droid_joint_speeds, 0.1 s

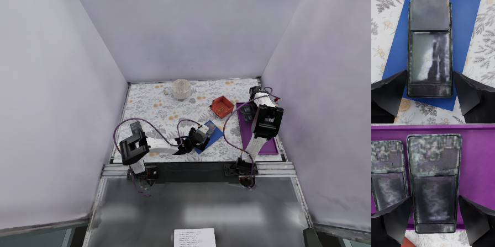R joints -16 110 79 -52 30 74, 344 -462 63, -2 -52 -85, -100 4 0, 76. L joints -71 99 49 8 -25 -20, 194 -70 51, 62 -50 -61, -63 -77 -1, 76. Camera -179 -20 952, 49 4 -87, -3 -100 -6

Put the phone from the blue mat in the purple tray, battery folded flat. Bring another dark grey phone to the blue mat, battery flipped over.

[0.00, 0.06, -0.11, 0.17, 0.00, 0.00, 0.38, 0.00, 0.15, -0.08, 0.24, 0.00, 0.00, 0.38]
